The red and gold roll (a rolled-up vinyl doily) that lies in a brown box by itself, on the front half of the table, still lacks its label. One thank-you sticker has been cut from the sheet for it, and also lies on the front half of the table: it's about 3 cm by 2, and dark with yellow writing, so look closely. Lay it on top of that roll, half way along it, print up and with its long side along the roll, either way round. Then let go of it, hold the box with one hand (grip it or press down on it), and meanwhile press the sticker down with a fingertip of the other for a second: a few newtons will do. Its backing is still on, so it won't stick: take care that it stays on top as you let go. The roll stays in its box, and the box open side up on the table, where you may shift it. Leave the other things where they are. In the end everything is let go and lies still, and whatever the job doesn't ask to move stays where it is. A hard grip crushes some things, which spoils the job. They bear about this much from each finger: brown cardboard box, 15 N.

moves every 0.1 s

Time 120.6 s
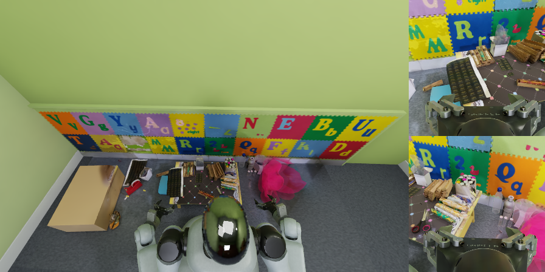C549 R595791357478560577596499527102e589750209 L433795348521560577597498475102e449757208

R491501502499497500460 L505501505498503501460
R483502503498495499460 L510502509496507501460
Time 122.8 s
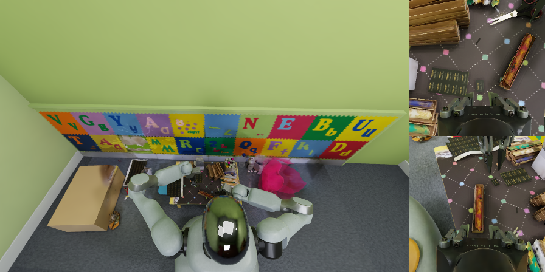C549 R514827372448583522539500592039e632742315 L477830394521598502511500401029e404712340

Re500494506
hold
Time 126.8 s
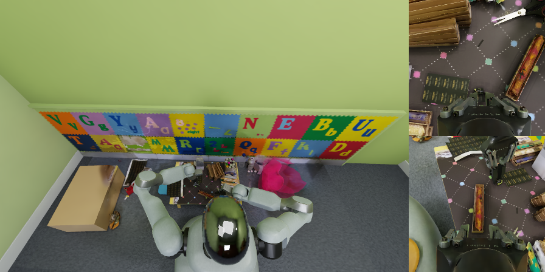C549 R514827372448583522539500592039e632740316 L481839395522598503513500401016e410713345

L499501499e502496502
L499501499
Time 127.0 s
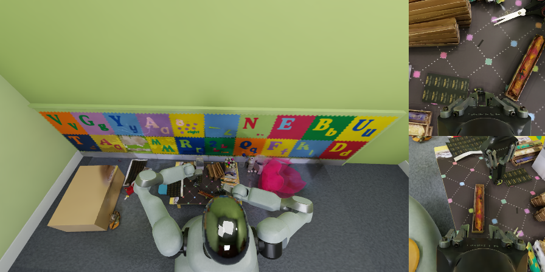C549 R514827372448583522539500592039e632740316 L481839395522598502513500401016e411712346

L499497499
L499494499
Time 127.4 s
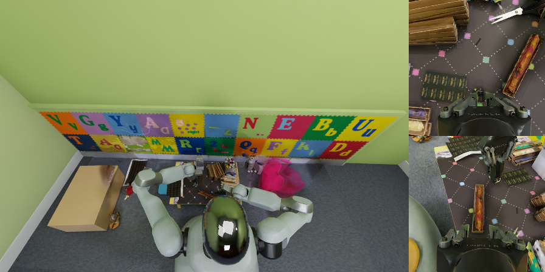C549 R514827372448583522539500592039e632740316 L480836394521598502512499401016e410709345

L511467489501512499500e500468502
L514468480501519500500
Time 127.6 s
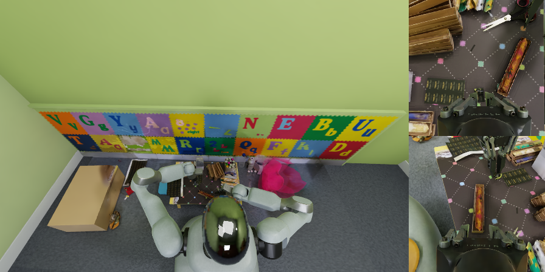C549 R514827372448583522539500592039e632740316 L482829391521598500502500400016e410703346

L518478474500522500500
L519487473500523499500
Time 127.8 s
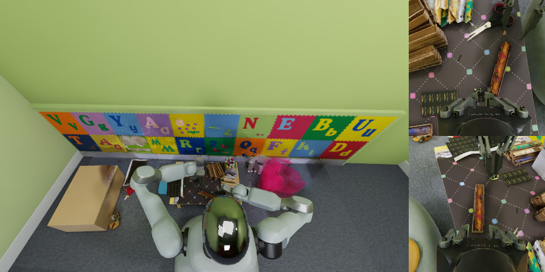C549 R514827372448583522539500592039e632740316 L484826387521598498490500401016e411700346

L516497476500520500500
L514502479500517500500
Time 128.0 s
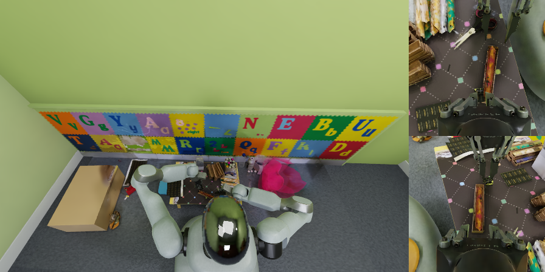C549 R514827372448583522539500592039e632740316 L488826382520598494472500404016e413698348

L511505484499512500500
L507506489499508500500
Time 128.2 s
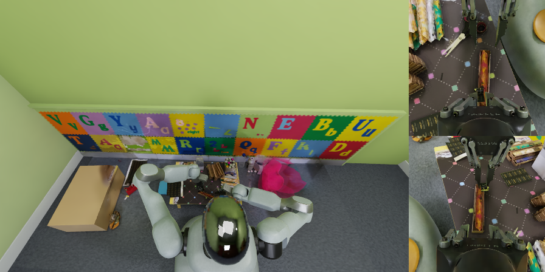C549 R514827372448583522539500592039e632740316 L489827379520598492466500406016e415698349

L504503496500504500500
L501501498
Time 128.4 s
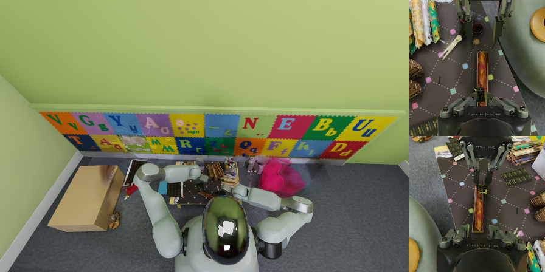C549 R514827372448583522539500592039e632740316 L490828378519598492463499407016e416698349

hold
hold
R495505502 L507502496
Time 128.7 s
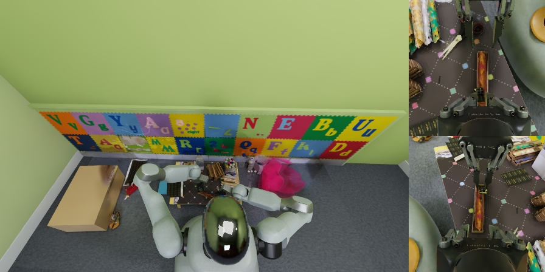C549 R514827372448583522540500592039e632741316 L490828378519598492463500407016e416698350

R490509504 L513505493
R483515505 L517509489
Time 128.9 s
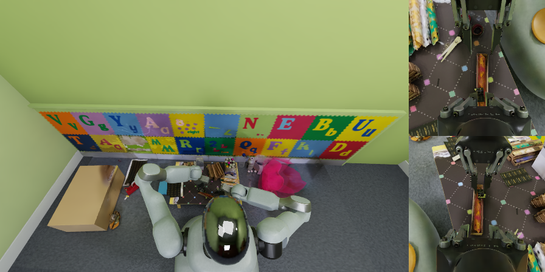C549 R512829374448583523540500592039e630742318 L493830377519598492463500407016e417699350

R480520506e483505521 L518511489
R482520505e484501522 L513511491
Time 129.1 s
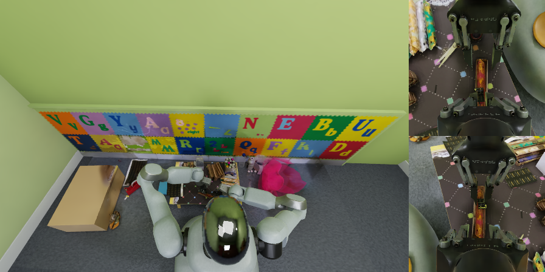C549 R508834374448582522540500592039e627744322 L496832375519598492463500407016e419701351

R487518506 L508509494
R491512504 L503505498
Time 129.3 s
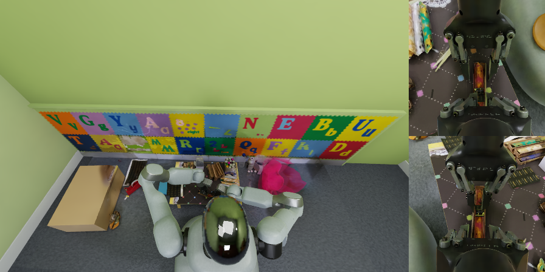C549 R506836375448583522540500592039e625744324 L497834374519598492462499407016e420702352

R493509502 L502503501
R496505500e496495510 L501501501
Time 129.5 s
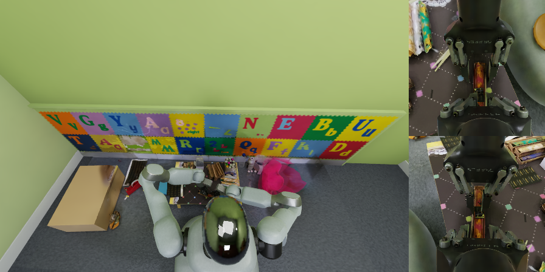C549 R505838376448583522540500592039e623745326 L497834374519598491463499407016e420703352

R498502499e498493509
hold
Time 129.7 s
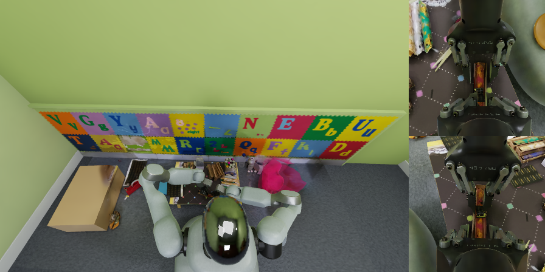C549 R505838376448583522540500592039e623743327 L497834374519598492463499407016e420703352

hold
hold
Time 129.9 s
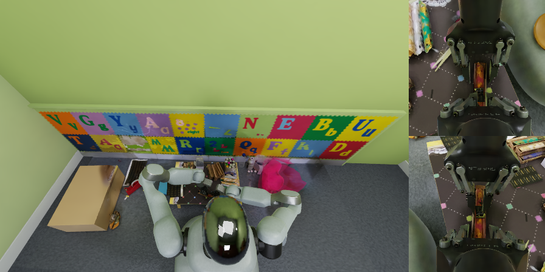C549 R505838376448583522540500592039e623743327 L497834374519598492463499407016e420703352

hold
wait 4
R499500499500500500495 L500500501500500500510
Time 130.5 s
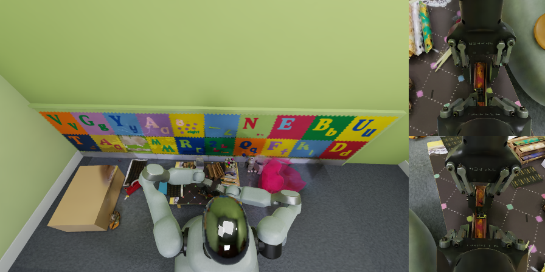C549 R504838376448583522540500592039e623743327 L497834374519598492463499407016e420703352

R499500498500500500495 L500500501500500500510
R500501498500500500494 L500499500500500500508
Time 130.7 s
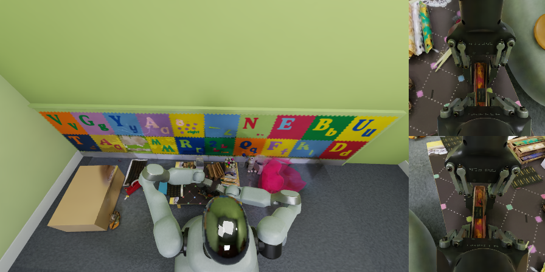C549 R504838376448583523540500592035e623743327 L497834374519598492463499407023e420703352

R500501499500500500494e499489510 L500498500
R500501499500500500494e499486513 L500495500
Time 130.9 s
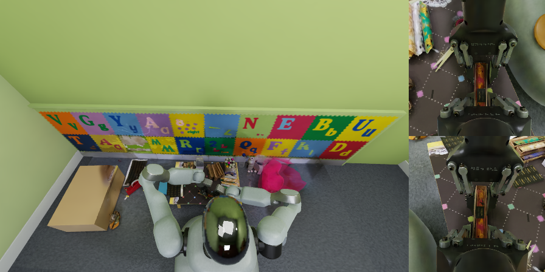C549 R504839375448582523540500592031e623742329 L497834374519598492463499407025e420703352

R501499501500499499494 L500493500
R501500500500500500494 L499493501
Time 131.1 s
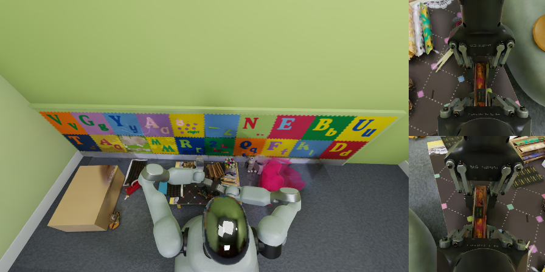C549 R504838376448583522539500592027e622740330 L497833374519598492463499407025e420702352

R500501500500500500495 L499494502
Re498489510 L499497501
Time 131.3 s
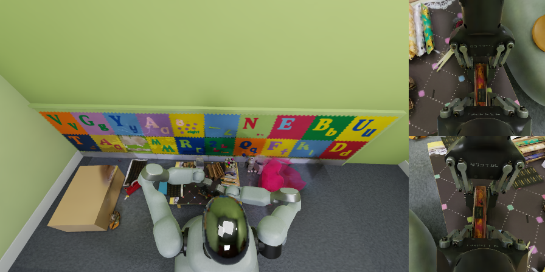C549 R504838376448582522540500592026e622740330 L497832374519598492463499407025e420702352

Re498489509 L500498501e502494501
Le502494501
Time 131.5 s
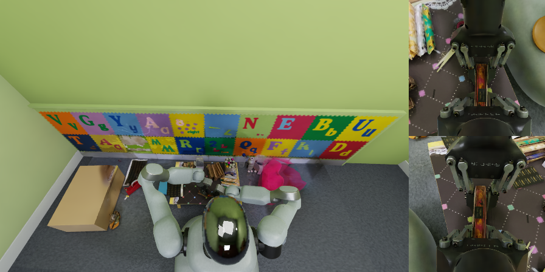C549 R504838376448583522539500592026e622738332 L497832374520598491463499407025e420701352

hold
hold
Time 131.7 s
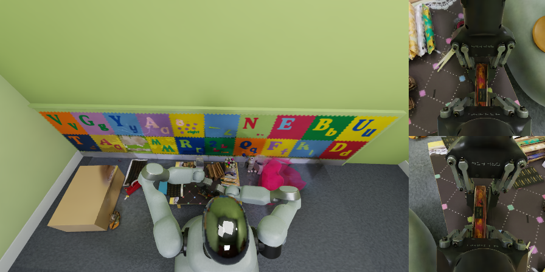C549 R504838376448583522539500592026e622738332 L497832374520598492463499407025e420701352

hold
hold
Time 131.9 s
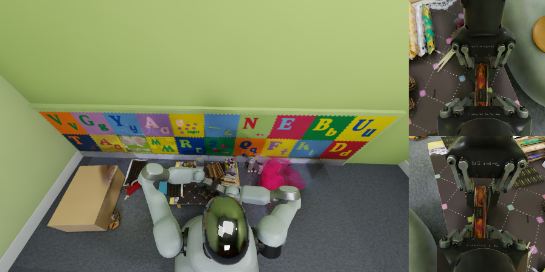C549 R504838376448583522539500592026e622738332 L497832374519598492463499407025e420701352

hold
hold
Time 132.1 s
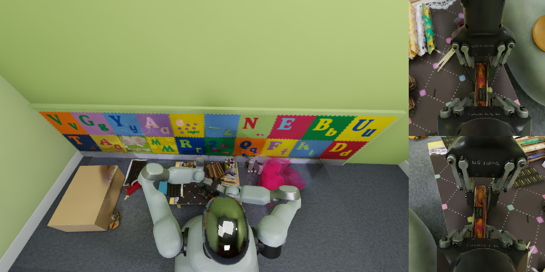C549 R504838376448583522539500592026e622738332 L497832374519598492463499407025e420701352

hold
hold
L499501499500500499475
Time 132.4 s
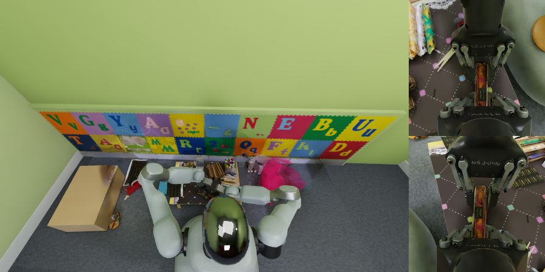C549 R504838376448583522539500592026e622738332 L497832374520598492463500407020e420700352

L498502499500500499475
L498505499500500500485
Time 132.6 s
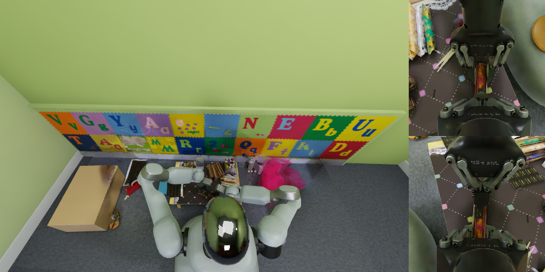C549 R504838376448583522539500592026e622738332 L497832374520598492463500407000e420701352

L499507500
L499508499
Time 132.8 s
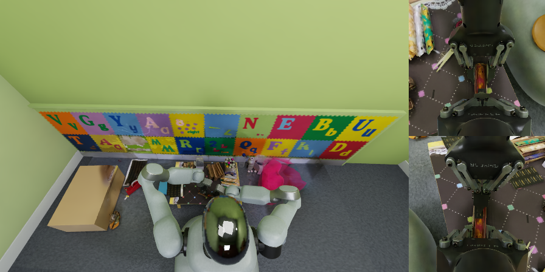C549 R504838376448583522539500592026e622738332 L497833374520598492462500407000e420701352

L499508500
L499506500
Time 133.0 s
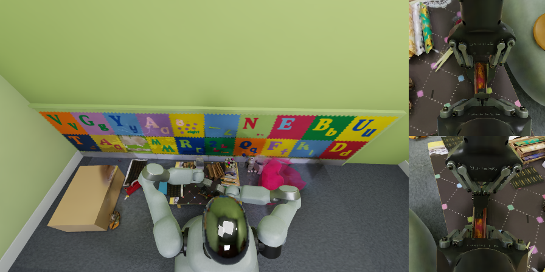C549 R504838376448583522539500592026e622738332 L497834374520598492462500407000e420702352

L499505500
L499503500
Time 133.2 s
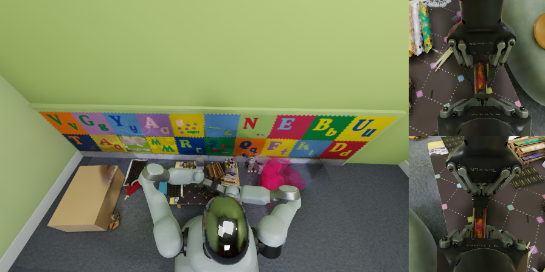C549 R504838376448583522539500592026e622738332 L497835374520598492462500407000e420702352

L499502500
L499502500
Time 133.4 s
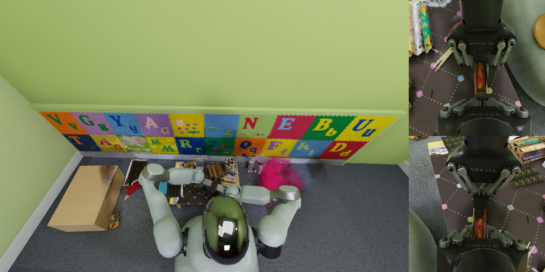C549 R504838376448583522539500592026e622738332 L497835374520598492462500407000e420702352

L499502500
L499502500
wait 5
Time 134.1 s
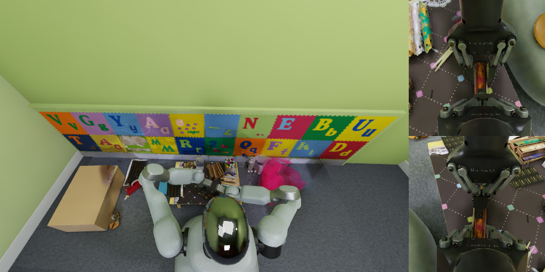C549 R504838376448583522539500592026e622738332 L497835374520598492462500407000e420702352

hold
hold
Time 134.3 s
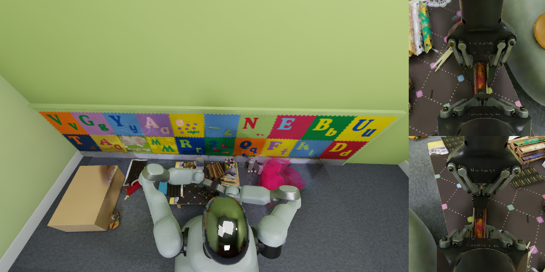C549 R504838376448583522539500592026e622738332 L497835374520598492462500407000e420702352

hold
hold
